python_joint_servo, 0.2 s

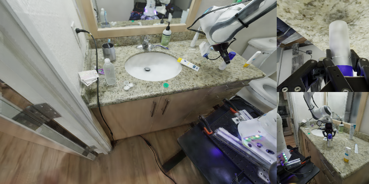R joints -3 13 -10 -131 -39 112 145, 370 -232 81, -49 -51 -70, 72 -70 1, 35. Camera 148 584 495, 53 -34 -78, -51 -86 3
arm.servo_j([-0.048, 0.222, -0.178, -2.294, -0.687, 1.951, 2.534])
arm.gripper.move(0.035)

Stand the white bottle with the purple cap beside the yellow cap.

arm.servo_j([-0.040, 0.241, -0.177, -2.263, -0.661, 1.918, 2.525])
arm.gripper.move(0.000)
